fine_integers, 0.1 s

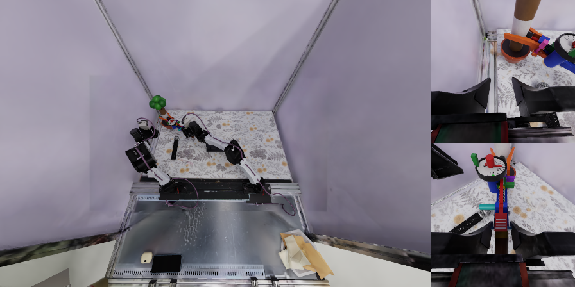R 429 245 124, 57 74 -36, 79 -61 -1, 46. L 431 508 120, 95 -4 -31, -1 -100 8, 53. Camera -175 -4 972, 50 0 -87, 1 -100 0
42901,24454,12442,-20151,-9864,-13779,4614,43087,50813,12024,24894,520,17950,5290

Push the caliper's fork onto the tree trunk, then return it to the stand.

42852,24239,13651,-19543,-9511,-14267,0,43092,50815,12032,24892,518,17955,5296
